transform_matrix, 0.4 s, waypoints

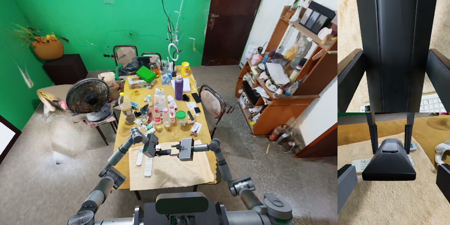R 478 6 223, 20 86 -47, 98 -21 3, 61. L 494 101 175, -7 -48 -88, -98 21 -3, 43. Camera -63 36 1266, 66 -2 -75, -5 -100 -2
right matrix: 0.073 0.977 0.202 0.478 0.466 -0.213 0.859 0.006 0.882 0.031 -0.470 0.223; gripper: 0.061
left matrix: -0.197 -0.978 -0.075 0.494 -0.855 0.209 -0.475 0.101 0.480 -0.030 -0.877 0.175; gripper: 0.043

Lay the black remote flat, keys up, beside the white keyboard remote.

right matrix: 0.077 0.980 0.186 0.476 0.473 -0.200 0.858 0.023 0.878 0.021 -0.479 0.210; gripper: 0.062
left matrix: -0.191 -0.979 -0.071 0.493 -0.857 0.202 -0.475 0.100 0.479 -0.029 -0.877 0.174; gripper: 0.030
